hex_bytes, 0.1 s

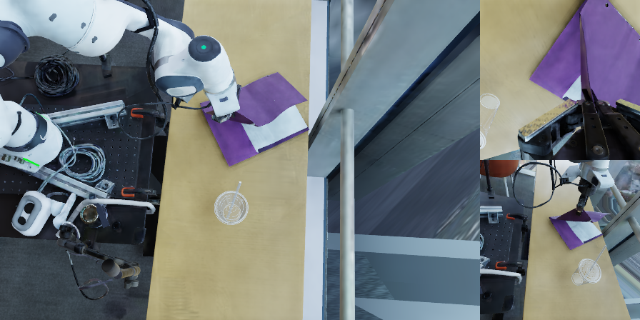R -22 1157 451, 16 99 -5, 47 -3 88, 2. Camera 1317, 0 97 26, 100 0 0

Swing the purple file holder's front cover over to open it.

8468467B881579E821FF9
